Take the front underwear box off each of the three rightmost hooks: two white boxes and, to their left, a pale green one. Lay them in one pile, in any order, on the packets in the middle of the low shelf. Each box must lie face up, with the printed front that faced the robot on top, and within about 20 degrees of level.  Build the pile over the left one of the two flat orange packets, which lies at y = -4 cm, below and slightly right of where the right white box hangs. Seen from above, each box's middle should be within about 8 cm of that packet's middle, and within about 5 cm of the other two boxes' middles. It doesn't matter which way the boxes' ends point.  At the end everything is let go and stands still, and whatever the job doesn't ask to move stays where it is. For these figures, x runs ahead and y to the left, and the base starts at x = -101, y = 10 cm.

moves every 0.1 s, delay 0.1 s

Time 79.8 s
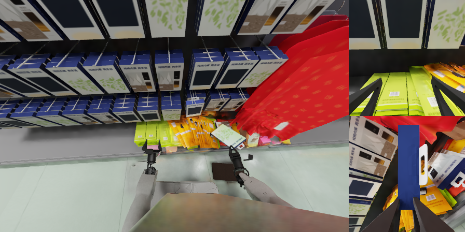C558 R609707315500508600545589493019e632629185 L461699324499486599600500501089e461648178 E500558

R513514526502515513500
R511515529502515514500e458531513
R512515534502515514500e455531517
R512516535502515513500
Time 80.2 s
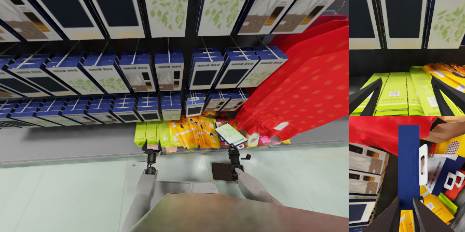C558 R615715323519510598526595485019e620638188 L461699324499486599600500501089e461648178 E500558

R504510526502509509500
R503506525502507507500 L500502500
R508505524502507506500e470516517
R512507523501508506500e467517517
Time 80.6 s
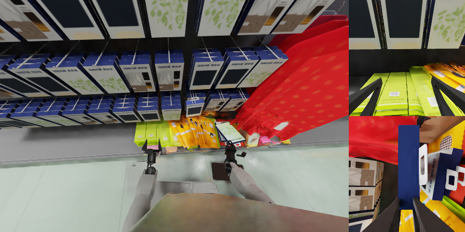C558 R617721330529514595512598482019e608645194 L461699324499486599600500501089e461648178 E500558

R504504521502507505500
R494503516502503504500
R498501514502503503500
R503500513502503503500 L500502500
